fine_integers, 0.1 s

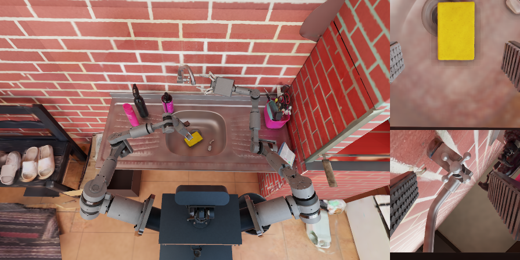R 709 -5 282, 36 92 -14, -76 20 -62, 61. L 500 67 41, 21 -28 -94, -81 -58 0, 79. Camera -137 24 1246, 48 0 -88, 1 -100 1
70864,-503,28173,-13907,10185,3903,6120,49978,6709,4068,26190,-13427,4794,7888

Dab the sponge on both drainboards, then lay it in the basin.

70994,-712,27942,-13860,10224,3892,6324,49574,7019,8527,26098,-13426,4860,8060
